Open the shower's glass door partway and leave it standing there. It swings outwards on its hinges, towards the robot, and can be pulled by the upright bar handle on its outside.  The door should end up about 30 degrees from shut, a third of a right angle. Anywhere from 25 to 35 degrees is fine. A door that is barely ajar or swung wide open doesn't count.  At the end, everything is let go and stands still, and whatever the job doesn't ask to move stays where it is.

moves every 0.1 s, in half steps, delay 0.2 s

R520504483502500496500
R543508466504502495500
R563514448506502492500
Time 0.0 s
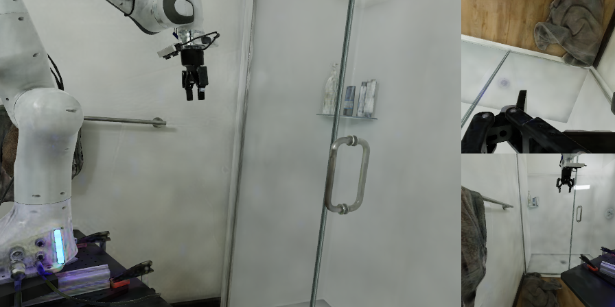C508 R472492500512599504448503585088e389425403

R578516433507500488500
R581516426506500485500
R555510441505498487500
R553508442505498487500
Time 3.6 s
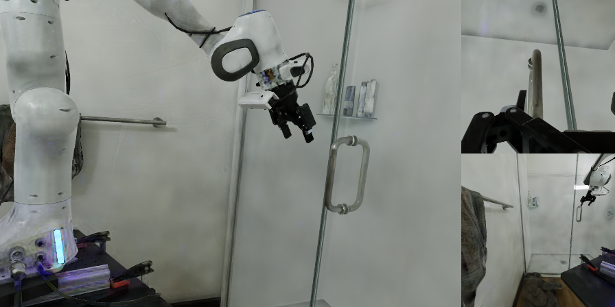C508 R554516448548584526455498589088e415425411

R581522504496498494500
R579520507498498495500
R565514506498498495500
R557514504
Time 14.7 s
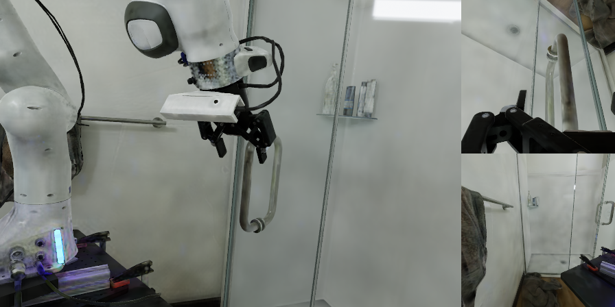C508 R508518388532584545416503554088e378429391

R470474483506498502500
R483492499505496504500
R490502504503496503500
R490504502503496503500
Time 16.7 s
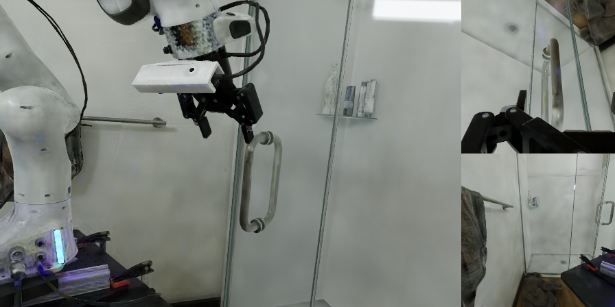C508 R502512382531583547416501554088e372431391

hold
hold
hold
hold
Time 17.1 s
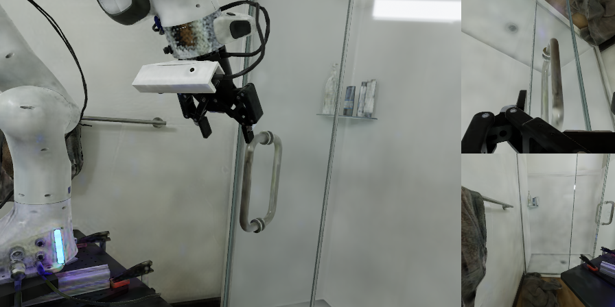C508 R503512382531582547416501554088e372431391

hold
hold
hold
hold
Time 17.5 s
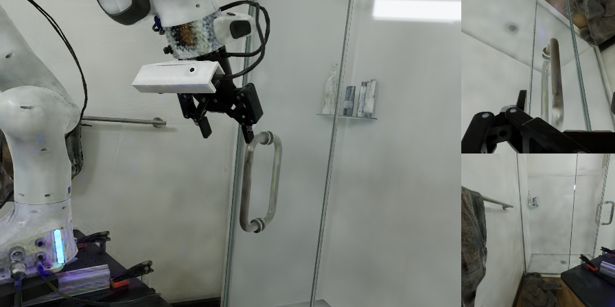C508 R503512382531582547416501554088e372431391

done
